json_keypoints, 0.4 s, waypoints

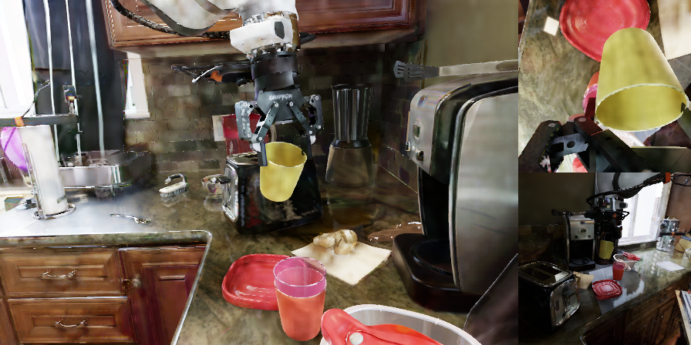R 534 8 244, -2 -16 -99, 98 -18 1, 77. Camera 231 -399 365, 51 82 -27, 84 -54 -5
{"arm": {"points": [536.3, 27.2, 362.3, 486.0, 17.1, 243.5, 581.3, -0.4, 244.2]}}

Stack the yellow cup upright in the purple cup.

{"arm": {"points": [502.2, -23.5, 308.8, 463.4, -76.9, 204.6, 519.0, -90.2, 206.4]}}
